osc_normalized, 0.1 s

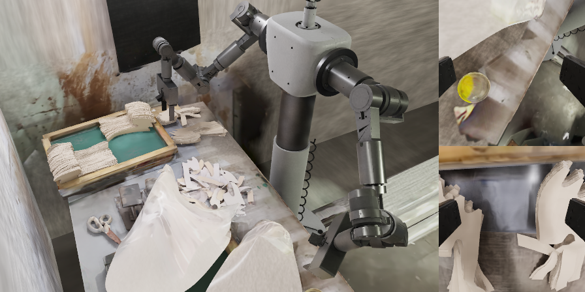R 418 -432 103, 5 1 -100, 0 -100 -1, 94. L 336 597 194, -10 -51 -85, -81 -46 37, 94. Camera 904 1137 1126, -35 -72 -60, -90 43 0

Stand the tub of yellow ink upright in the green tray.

[0.000, 0.000, 0.000, 0.000, 0.000, 0.000, -1.00, 0.000, 0.037, -0.054, -0.035, -0.064, -0.051, -0.99]
